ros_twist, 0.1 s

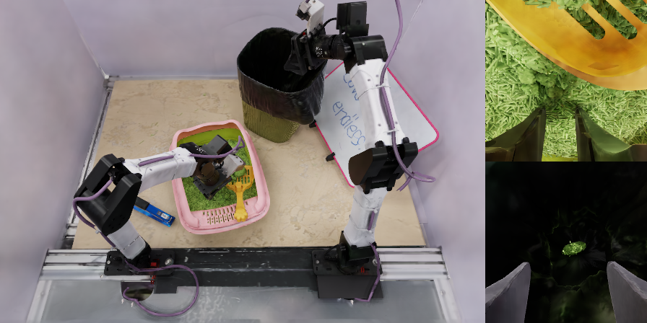R 495 -146 347, 59 65 -48, 74 -67 -1, 59. L 216 111 38, 12 -15 -98, -77 -64 1, 26. Camera -163 1 946, 48 0 -88, 0 -100 0

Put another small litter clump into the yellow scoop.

right_twist: {linear: {x: 0.000, y: 0.000, z: 0.000}, angular: {x: 0.00, y: 0.00, z: 0.00}}
right_gripper: {position: 0.059}
left_twist: {linear: {x: 0.003, y: 0.000, z: -0.004}, angular: {x: -0.02, y: -0.03, z: -0.02}}
left_gripper: {position: 0.025}
